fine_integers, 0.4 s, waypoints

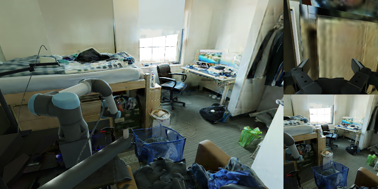R 821 -244 702, 91 -3 -41, -41 2 -91, 85. Camera -711 -129 1434, 85 -35 -39, -38 -93 0
82112,-24433,70233,-14868,15429,-10030,8494

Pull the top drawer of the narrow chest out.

83144,-24023,69142,-14662,15206,-10233,8493
